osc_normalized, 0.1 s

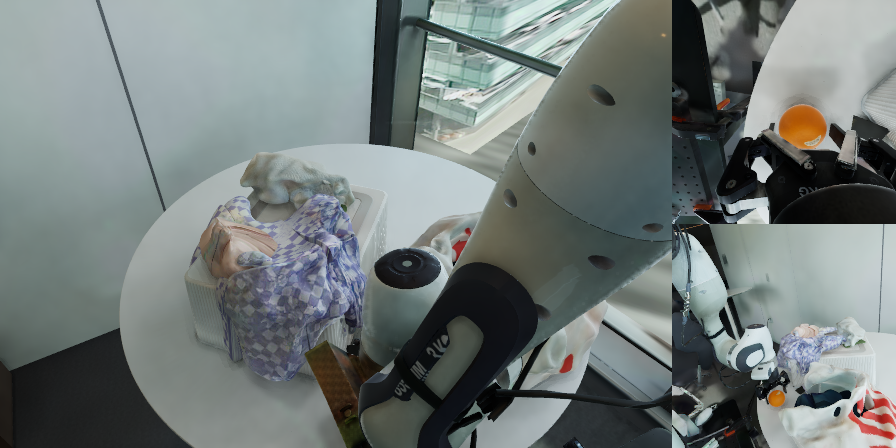R 360 156 32, 0 0 -100, 100 6 0, 88. Camera 77 340 706, 72 -27 -64, -35 -94 0

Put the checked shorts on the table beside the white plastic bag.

[0.000, 0.000, 0.000, 0.000, 0.000, 0.000, -1.00]
